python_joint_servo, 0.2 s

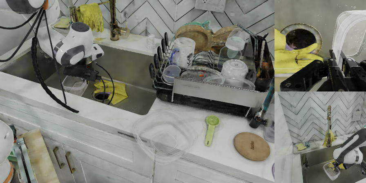R joints 37 29 9 -125 25 167 -28, 419 440 -130, 4 29 -96, -75 64 17, 12. Camera 166 -468 562, 40 65 -64, 85 -52 0
arm.servo_j([0.643, 0.501, 0.156, -2.185, 0.429, 2.909, -0.494])
arm.gripper.move(0.012)

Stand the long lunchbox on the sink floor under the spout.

arm.servo_j([0.644, 0.532, 0.160, -2.137, 0.429, 2.909, -0.491])
arm.gripper.move(0.000)
